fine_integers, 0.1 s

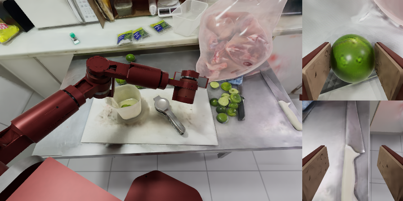R 680 -341 119, 56 30 -77, 48 -88 0, 49. L 668 99 25, 58 5 -81, 8 -100 -1, 38. Base. Head 25 58. Camera 173 34 611, 46 30 -84, 42 -90 -9
67954,-34130,11902,-27254,-6908,-9832,4876,66788,9853,2465,-29608,-1228,-9463,3831,0,0,0,4418,10120

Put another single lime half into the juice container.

67949,-34118,11900,-27254,-6922,-9847,4784,66032,9736,4789,-29664,-1017,-9321,3460,0,0,1,4403,10113
